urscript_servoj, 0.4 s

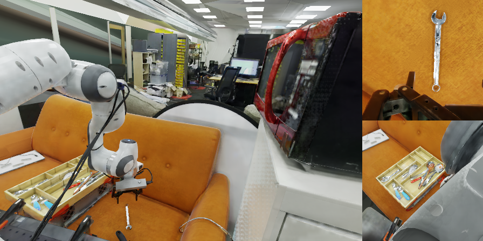R joints -13 69 3 -105 -7 169 -38, 516 -72 100, -6 3 -100, -53 84 6, 86. Camera -134 -465 838, 92 19 -35, 22 -97 6
servoj([-0.2227, 1.1972, 0.0547, -1.8291, -0.1221, 2.9529, -0.6649])
rq_move(1)

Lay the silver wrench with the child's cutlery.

servoj([-0.1986, 1.3366, 0.0395, -1.6898, -0.1203, 2.9515, -0.6546])
rq_move(156)
